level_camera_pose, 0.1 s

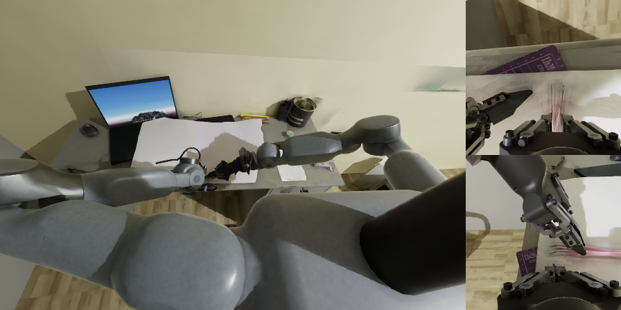R -55 712 384, -82 56 -9, -11 0 99, 0. L -94 707 424, 1 83 56, -100 0 1, 14. Camera 726, 8 80 59, 100 -10 0
R486678346418556491489500599000 L476677356501583556400500501014

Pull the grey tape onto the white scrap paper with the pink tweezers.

R486679346418556491489500599000 L476677356500583556400500501013
